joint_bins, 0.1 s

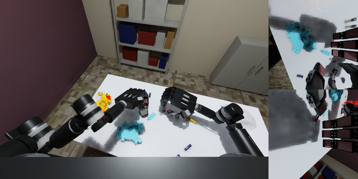R joints 119 -65 -108 -70 -45 -59 75, 516 -213 54, -36 88 -33, 93 36 -4, 36, tips -22 93 159, -33 127 156, -38 150 133, -35 168 107. L joints 38 95 141 95 -6 -70 127, 444 -53 123, -7 -96 -29, -66 -17 73, 76, tips -26 -97 158, -9 -176 184, -16 -198 159, -12 -215 128. Torso joints 12. Base. Camera 111 2 738, 64 0 -77, 0 -100 0

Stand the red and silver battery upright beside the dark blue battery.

131 125 126 131 127 127 127 78 128 128 128 128 128 128 128 128 128 128 128 128 129 120 125 141 128 116 133 159 128 128 128 128 128 128 128 128 128 128 128 128 128 128 128 128
